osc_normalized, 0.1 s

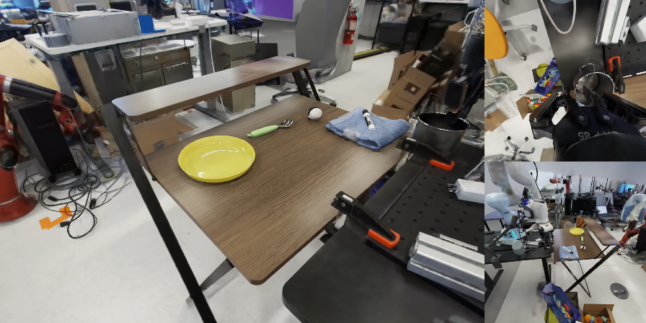R 309 -246 104, 0 0 -100, 22 98 0, 36. Camera 211 464 376, 63 -51 -58, -65 -76 -3

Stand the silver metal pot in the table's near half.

[-0.001, 0.000, -0.018, 0.000, 0.000, 0.000, 0.16]
